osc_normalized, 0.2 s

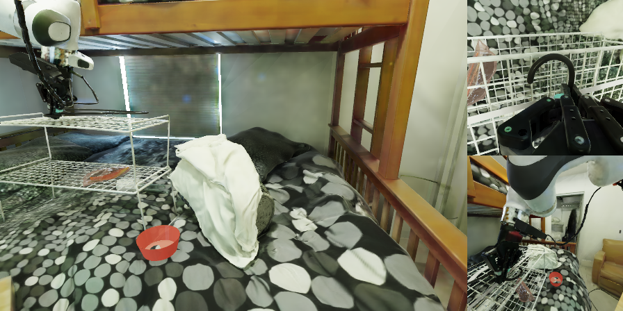R 283 549 377, -20 31 -93, -58 73 37, 7. Camera 224 -469 501, 57 76 -30, 80 -60 -1

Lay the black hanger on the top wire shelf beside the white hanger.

[-0.003, 0.001, -0.005, 0.000, 0.000, 0.000, 1.00]
